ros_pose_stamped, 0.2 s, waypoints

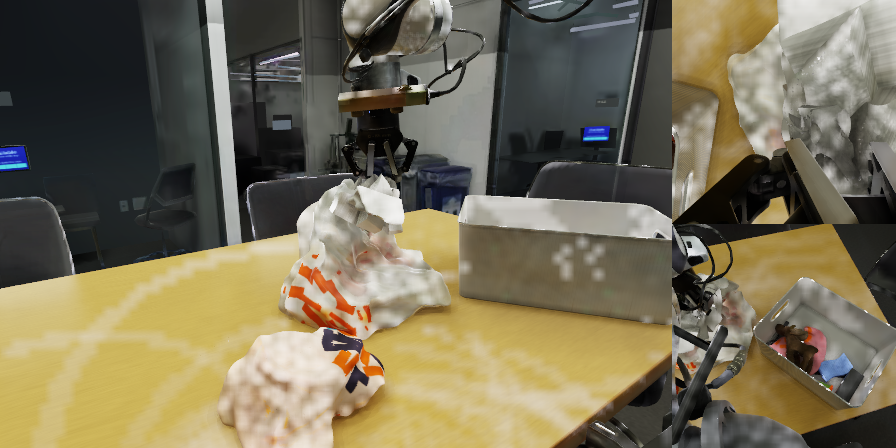R 642 131 219, -5 -7 -100, 57 82 -8, 36. Camera 23 558 360, 85 -45 -26, -47 -88 -1
pose: {position: {x: 0.6423, y: 0.1306, z: 0.2191}, orientation: {x: -0.300, y: -0.953, z: 0.040, w: 0.013}}
gripper: {position: 0.0365}

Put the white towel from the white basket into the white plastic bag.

pose: {position: {x: 0.6423, y: 0.1306, z: 0.1191}, orientation: {x: -0.282, y: -0.959, z: 0.032, w: 0.008}}
gripper: {position: 0.0001}
